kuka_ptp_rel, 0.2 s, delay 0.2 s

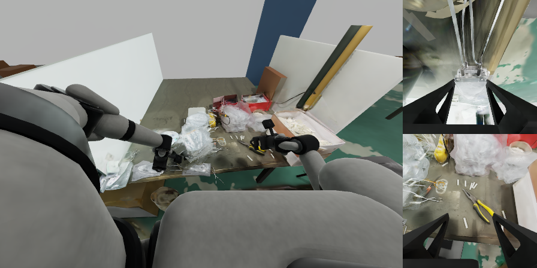R joints 21 37 17 -144 40 69 1, 477 -253 146, 68 15 -72, 21 -98 0, 89. L joints -72 36 -114 -84 26 44 -28, 387 310 39, -4 34 -94, -100 -9 1, 62. Torso joints 680. Base. Camera 66 62 629, 70 1 -72, 0 -100 -1

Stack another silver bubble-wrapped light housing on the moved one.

L: PTP_REL {A1 0.16, A2 -0.11, A3 -0.04, A4 0.25, A5 -0.07, A6 0.12, A7 -0.07}
L: GRIP(21.9)
